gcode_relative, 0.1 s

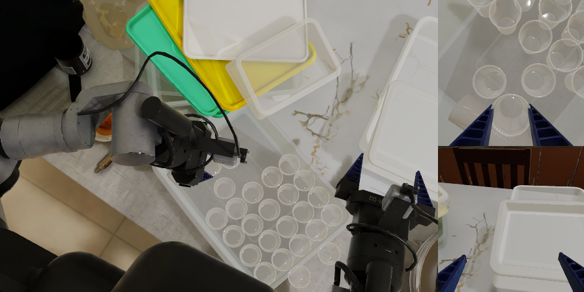R 443 -220 165, 95 14 -28, 14 -99 -1, 103. L 318 81 70, 13 -45 -88, -97 -26 -1, 41. Camera 147 -19 1065, 21 10 -97, 44 -90 0

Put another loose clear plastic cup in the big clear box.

T2 G91 G1 X-0.3 Y0.3 Z-1.3 A0.0 B0.0 C0.0 S37.8
